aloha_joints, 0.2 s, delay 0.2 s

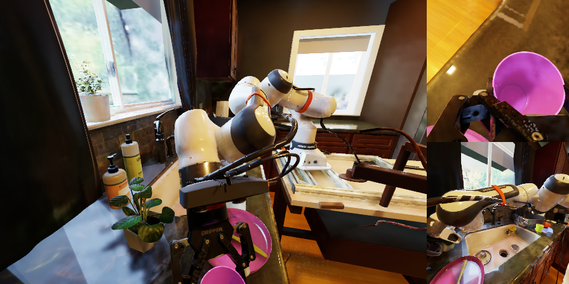R joints 31 69 48 -67 -10 142 106, 328 785 64, -33 57 -75, 82 56 7, 75. Camera 309 934 377, 21 -93 -31, -97 -22 0
[0.541, 1.210, 0.845, -1.170, -0.168, 2.481, 1.851, 0.85]

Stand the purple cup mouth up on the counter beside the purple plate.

[0.540, 1.208, 0.841, -1.184, -0.175, 2.505, 1.845, 0.40]
